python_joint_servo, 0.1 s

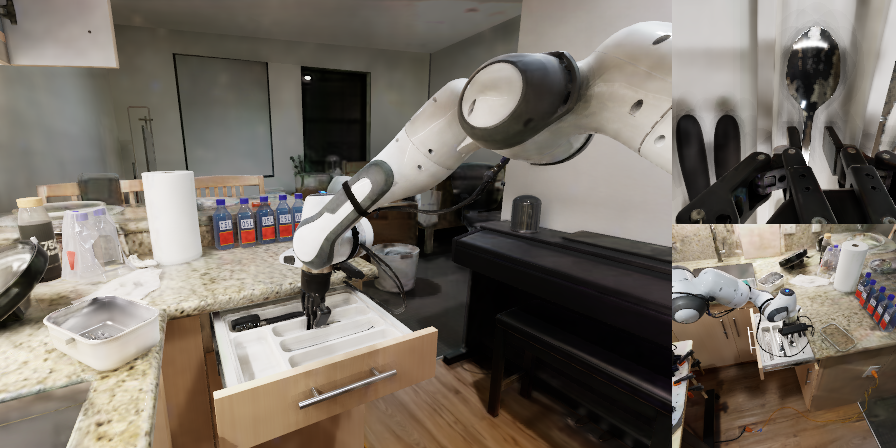R joints 1 55 14 -82 -12 141 -72, 718 169 -97, 6 7 -100, -100 0 -6, 20. Camera 30 451 344, 87 -44 -22, -46 -89 -2
arm.servo_j([0.022, 0.960, 0.248, -1.432, -0.205, 2.454, -1.248])
arm.gripper.move(0.020)

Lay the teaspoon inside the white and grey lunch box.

arm.servo_j([0.028, 0.992, 0.245, -1.395, -0.206, 2.450, -1.250])
arm.gripper.move(0.000)
